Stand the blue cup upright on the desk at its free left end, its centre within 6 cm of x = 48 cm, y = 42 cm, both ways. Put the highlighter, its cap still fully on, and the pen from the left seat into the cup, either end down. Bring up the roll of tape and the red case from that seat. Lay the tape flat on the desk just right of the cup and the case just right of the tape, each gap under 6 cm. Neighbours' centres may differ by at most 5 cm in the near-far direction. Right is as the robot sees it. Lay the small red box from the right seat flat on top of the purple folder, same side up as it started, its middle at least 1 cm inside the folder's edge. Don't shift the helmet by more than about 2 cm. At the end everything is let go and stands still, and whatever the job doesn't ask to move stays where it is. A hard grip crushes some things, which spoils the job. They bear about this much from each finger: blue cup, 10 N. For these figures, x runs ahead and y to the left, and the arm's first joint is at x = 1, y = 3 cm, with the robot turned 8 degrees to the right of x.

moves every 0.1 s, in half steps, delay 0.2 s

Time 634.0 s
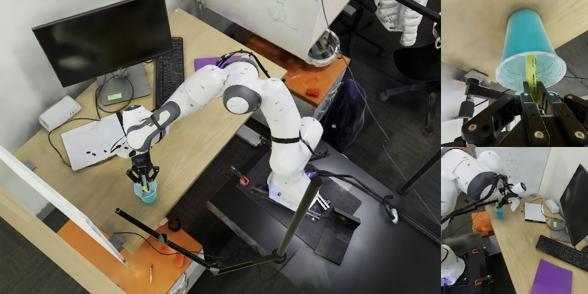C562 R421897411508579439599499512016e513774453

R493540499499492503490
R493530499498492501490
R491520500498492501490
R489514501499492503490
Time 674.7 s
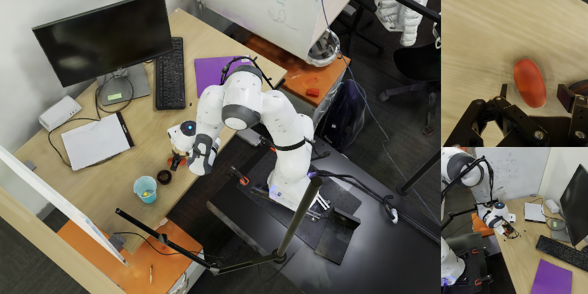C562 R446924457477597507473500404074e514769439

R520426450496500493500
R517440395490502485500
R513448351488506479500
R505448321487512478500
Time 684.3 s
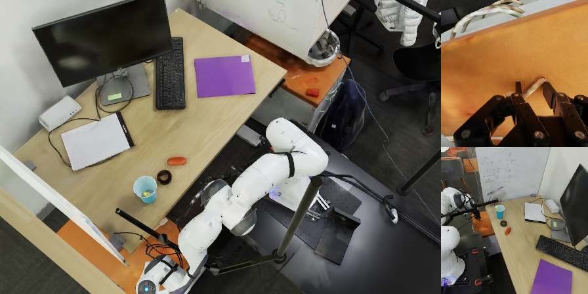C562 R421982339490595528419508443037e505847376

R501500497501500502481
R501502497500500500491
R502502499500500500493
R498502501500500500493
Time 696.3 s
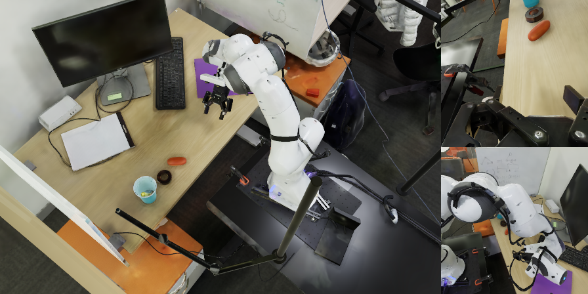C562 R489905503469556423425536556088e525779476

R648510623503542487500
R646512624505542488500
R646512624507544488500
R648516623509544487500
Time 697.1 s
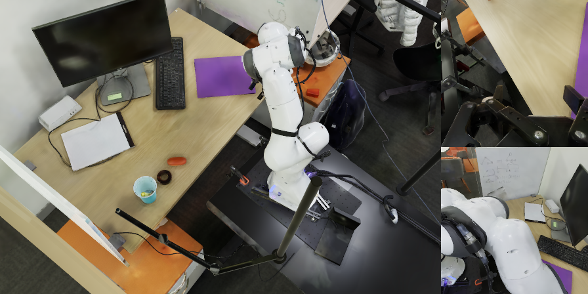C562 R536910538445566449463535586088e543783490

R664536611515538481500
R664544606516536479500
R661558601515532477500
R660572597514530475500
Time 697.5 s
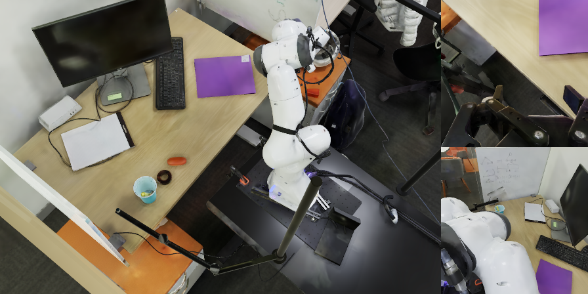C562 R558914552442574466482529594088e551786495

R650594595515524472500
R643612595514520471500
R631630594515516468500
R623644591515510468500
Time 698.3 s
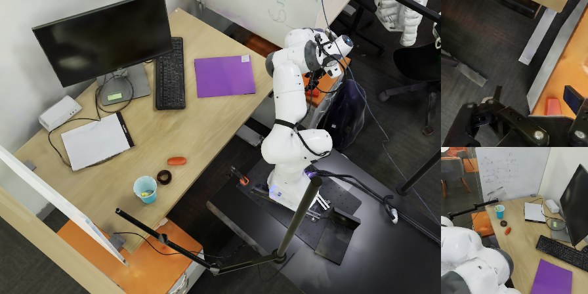C562 R603941575460592497514510599088e564808507

R563594560515494481500
R547572550513494485500
R527544540509494491500
R511522532507494496500
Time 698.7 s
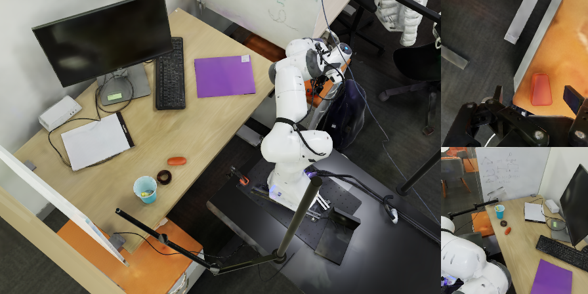C562 R617959583474596504516501599088e569825510

R503508528504496500500
R498502523504496503500
R498500519
R496502515
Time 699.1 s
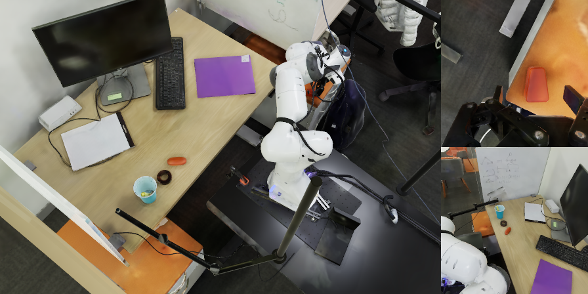C562 R621965585478597506515497599088e571830510

R496504511
R496504506
hold
hold
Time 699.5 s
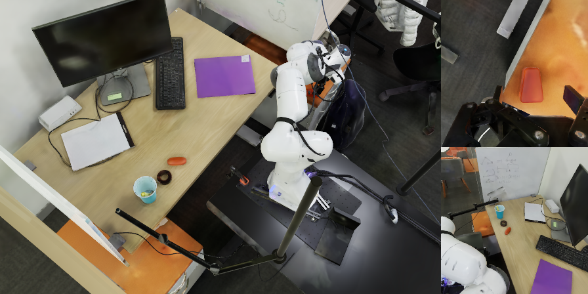C562 R621964588478597507515496599088e572831510

R498498496
R497496495
R500496496
R500496496
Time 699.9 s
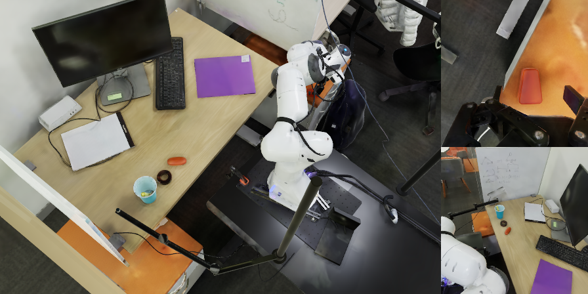C562 R620965588477597507514496599088e572832510

R500496496
R501496497
R501496497
R501496497
R501496497
R501496497
R499496498
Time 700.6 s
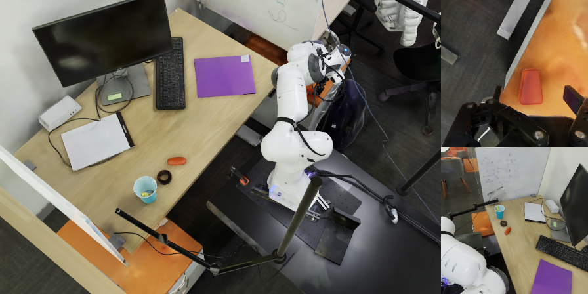C562 R620965588477597507514496599088e572832510

R499496498
R499496498
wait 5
R503518501503500496500
R507536505505498493500
R510556511507498492500
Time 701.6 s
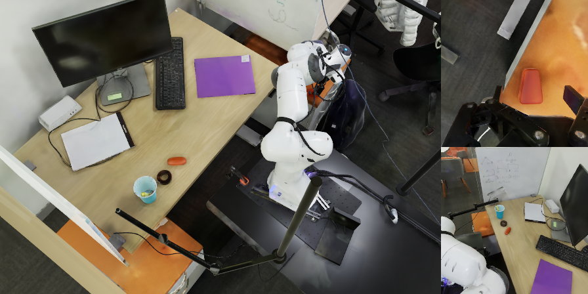C562 R620965588477597507513496599088e572832510

R512572516510496488500
R514580520511498490500
R516580523510498493500
R515568526509500496500
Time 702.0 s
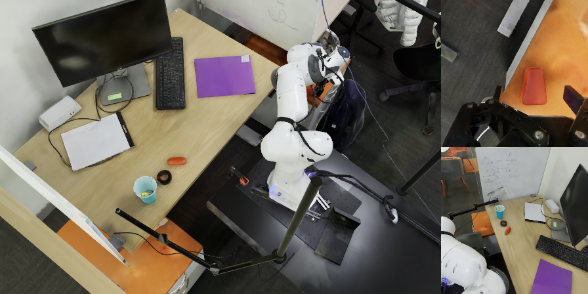C562 R621969587479597507513496599088e572834510

R516556528509500496500
R512540528509502496500
R507530528509502496500e519532493
R503524525507502496500e515526495
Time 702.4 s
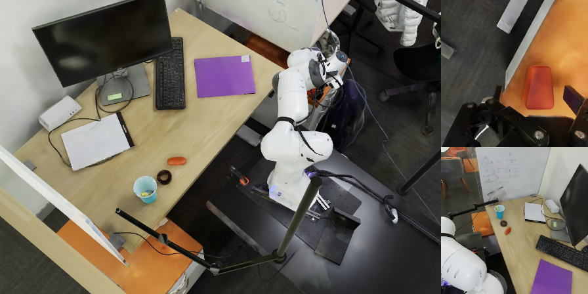C562 R622976586480598507511495599088e574840509

R503522523507502496500
R505518520505502497460
R506518517505502497460
R506518513504502498460
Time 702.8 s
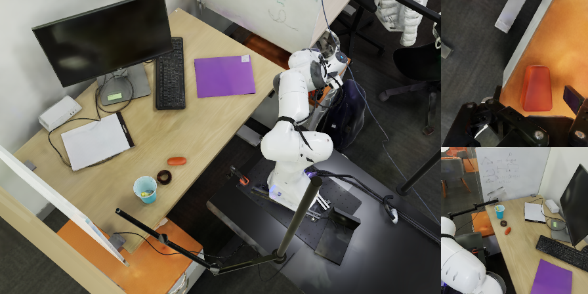C562 R622977588480598508511494599088e575841509

R504516507503502496460
R502512504501502497460
R499506503499502498460
R498500501500500500460
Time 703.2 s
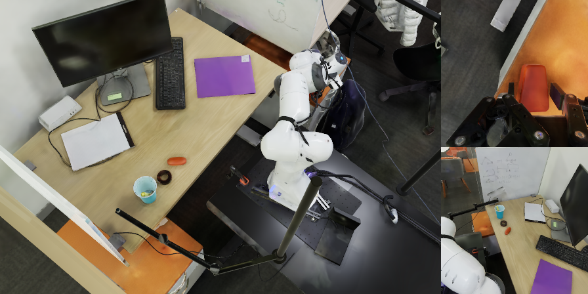C562 R623979589481598511512491599051e577843509

R500498500500500500460
R501498497500500500460
R501498497500500500460
hold
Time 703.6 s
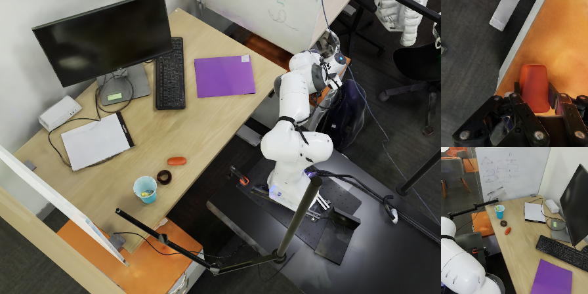C562 R623979590482598511512491599041e577844508

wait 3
R501482497499492498490
R501466497499486498490
R501444497498478496490
R496426497499474498490
R489420492497476499490
R482422487496478502490
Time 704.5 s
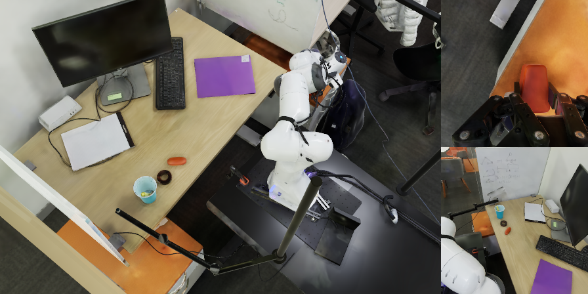C562 R624977591483598511507490599041e576843509

R481442480495484503490
R482460478496488504490
R486474476496492504490
R488482475496492504490
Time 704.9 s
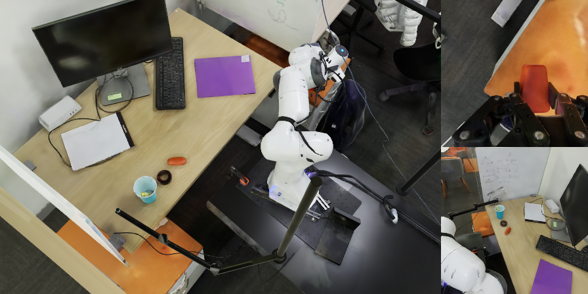C562 R624969593484598510500489599041e575837510

R488484479496494504490
R487484482496494504490
R488482488497494504490
R492484493
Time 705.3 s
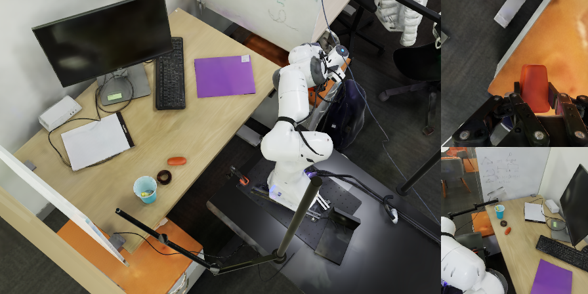C562 R623968591483598509498491600041e574835510

R496490496
hold
hold
R503506501
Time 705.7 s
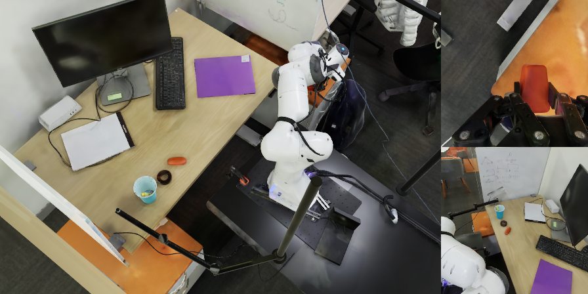C562 R622966590482598508496491600041e573832510

R504506503
R502504504
R502504504
R502504504
R502504504
R502504504
R502504504
R502504504
R502504504
R502504504
R502504504
R502504504
R504504503
R504502503
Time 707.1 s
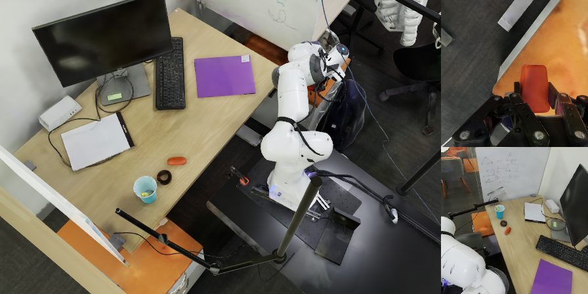C562 R622966589482598508496492600041e573832510

R504500503
R504500503
hold
hold
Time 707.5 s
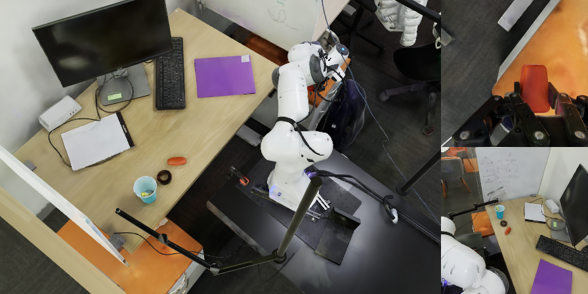C562 R622966590482598508496491600041e573833510

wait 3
R485474492496496502490
R471448483491490504490
R442402468486480507490
R418360456482472513490
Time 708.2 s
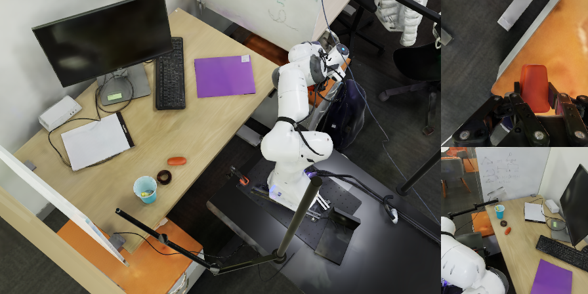C562 R622966590482598507495492600041e573832510

R396328447483466515490
R382310438484462517490
R372310431486460516490
R367316425487458518490
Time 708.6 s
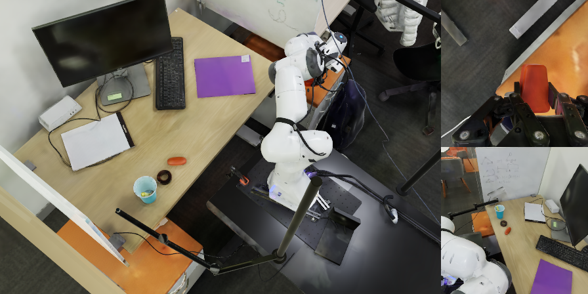C562 R614950588480598497481499598041e567821509

R353336428490454516490
R344354432492452515490
R326382441495450513490
R312404448496448511490
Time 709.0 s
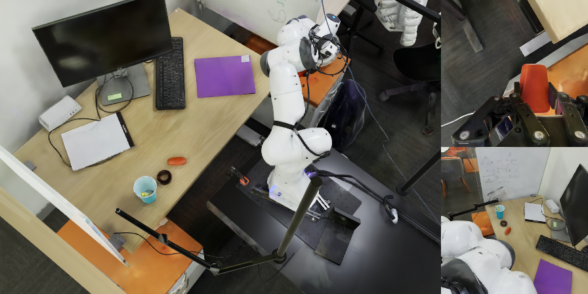C562 R597925584477596486461504592041e557802504

R303432453500448509490
R299450454501446506490e439430439
R299466454503446505490e444440441
R303476457506448504490
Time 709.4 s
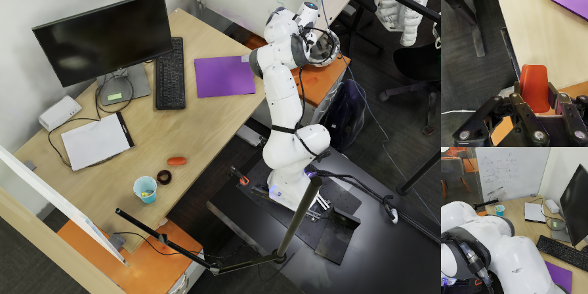C562 R574913582479596480442504581041e548792498

R316482462511450504490
R327488461513452503490
R353498461510458502490
R379504462510464502490
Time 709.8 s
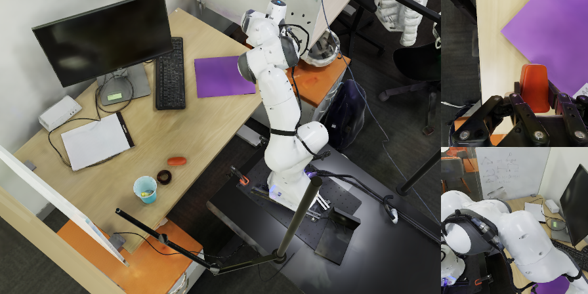C562 R541910579486596477421503561041e536787490

R419524467509474500490
R450542471509482500490
R477558476505488502490
R494570479503492501490
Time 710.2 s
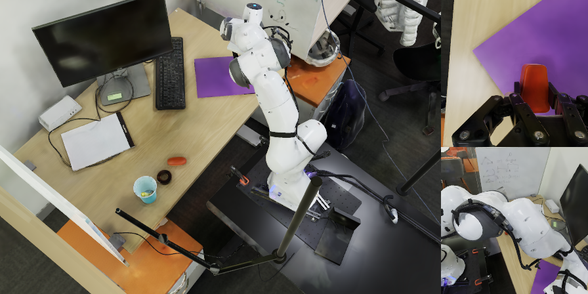C562 R523912577491598480412502548041e530786486

R499562485
R496552488
R493530490501498506490
R488514495502498508490
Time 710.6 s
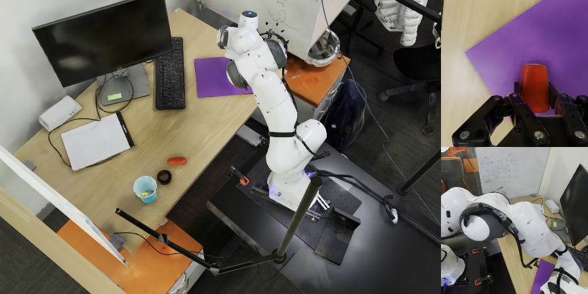C562 R521921575495598481410503544041e527789487

R485506496502498508490
R485506496502498508490
R487506495502500508490
R486506494502500508490
R486506494502500508523
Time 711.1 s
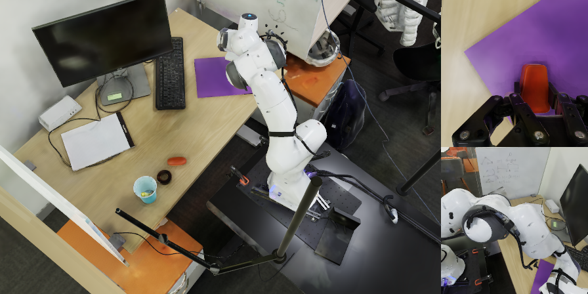C562 R522923575495598481410504544041e527791488

R489504492500500504523
R491504491499500503523
R496502491499500503516
R499500494500500500507
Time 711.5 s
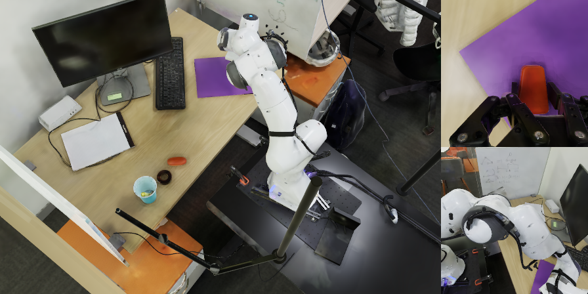C562 R520924575492598482410501544052e527791488

R504496496
R504494498
R502494499
R502494499
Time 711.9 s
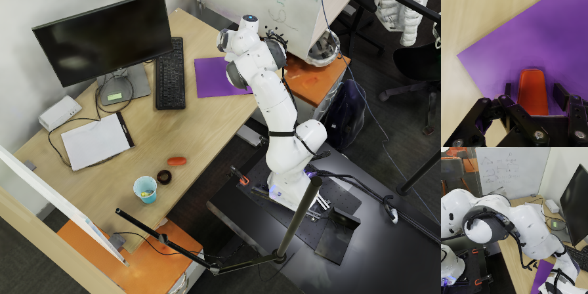C562 R520925574492598482410501544064e527791488

R502494499
R502494499
R502494499
R502494499
R503496496
R503498496
R502500495
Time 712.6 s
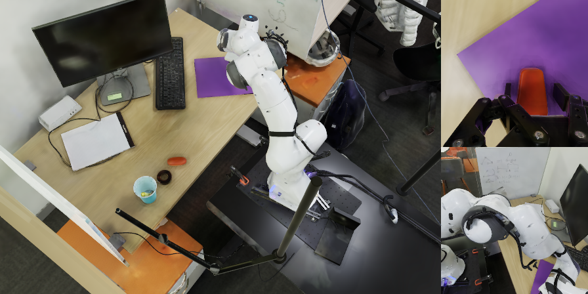C562 R520924574492598482410500544064e527790488

hold
hold
hold
hold
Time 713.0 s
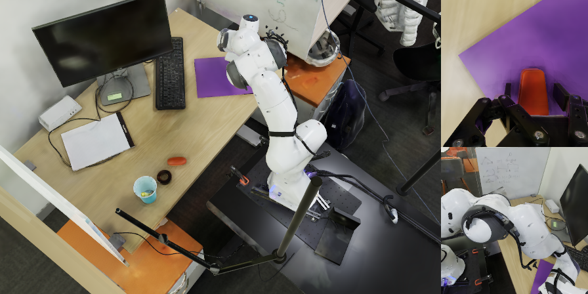C562 R520924574492598482410500544064e527790488

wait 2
R501476502
R502452504
R502428504
R503412501
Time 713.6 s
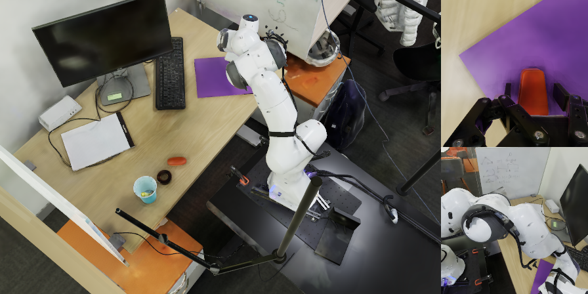C562 R520923574492598483410500544064e527789487

R504398503
R506388504
R508382507496504500524
R508376512497504499524
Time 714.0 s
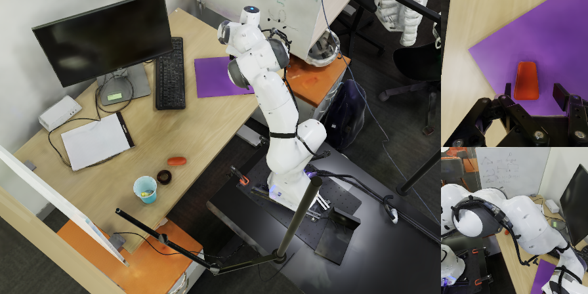C562 R521911576492598484409499542064e529784484

R507388514496504497521
R505404515496504497512
R501440511496504496500
R499472507497504495500
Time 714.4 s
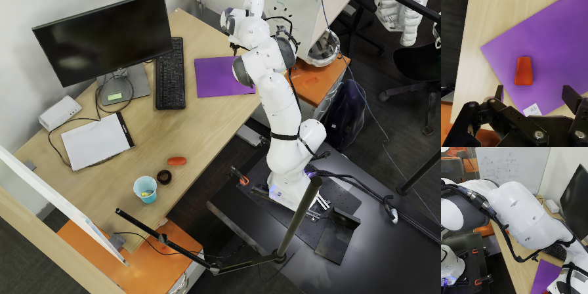C562 R522895578490598483409498542085e533777480

R498492505497504495500
R499502503496504493500
R499502503497504495500
R499502503497504495500
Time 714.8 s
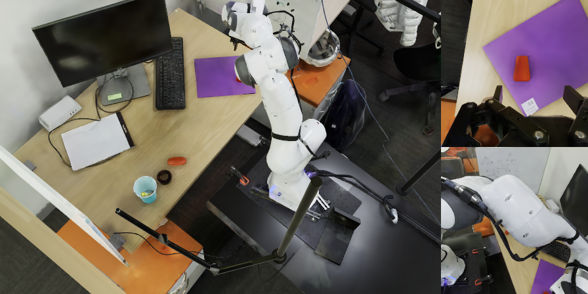C562 R523887578490598483409497542088e534775479

R498502505497504495500
R497502508
R497502508
R499504507
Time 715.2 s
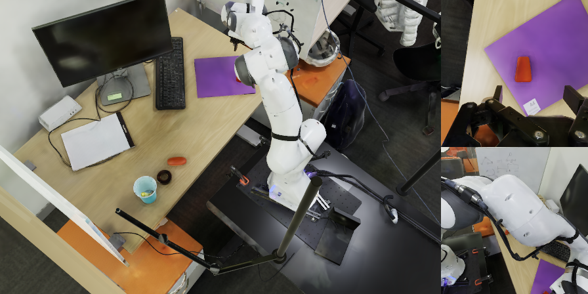C562 R523887578491598482410500543088e534775479

R500504504
R502504504
hold
hold
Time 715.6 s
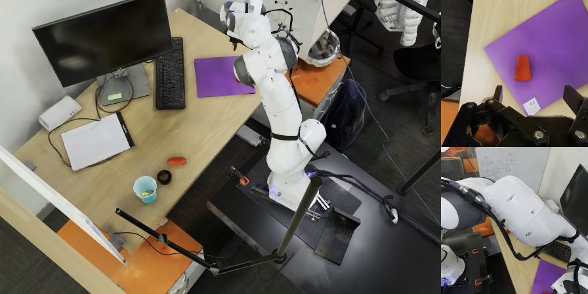C562 R522888579492598482410501544088e534776479

hold
hold
hold
hold
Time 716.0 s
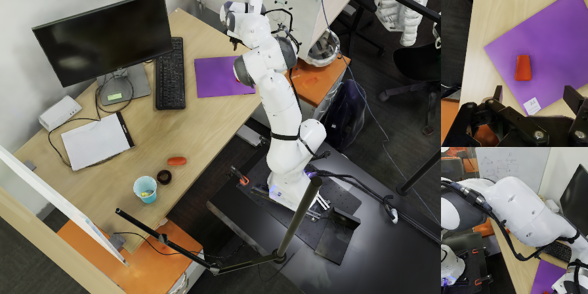C562 R522888579493598482410501544088e533777480

hold
hold
hold
hold
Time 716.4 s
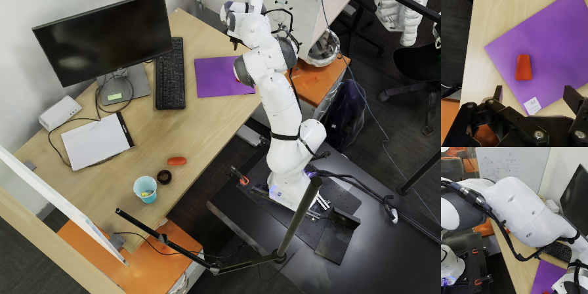C562 R523888579492598482410501544088e533777480

hold
hold
hold
hold
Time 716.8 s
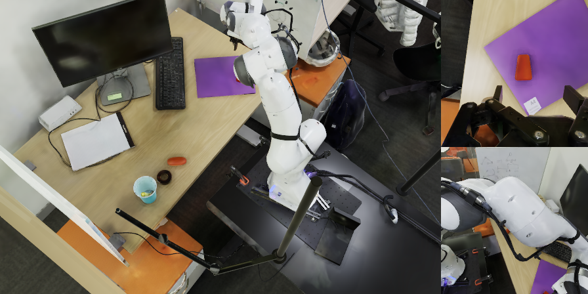C562 R523888579492598482410501544088e533777480

hold
hold
hold
hold
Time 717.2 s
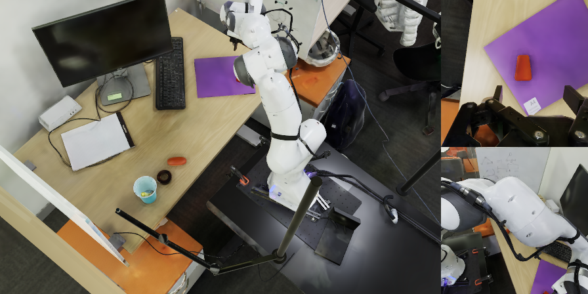C562 R522888579492598482410501544088e533777480

done
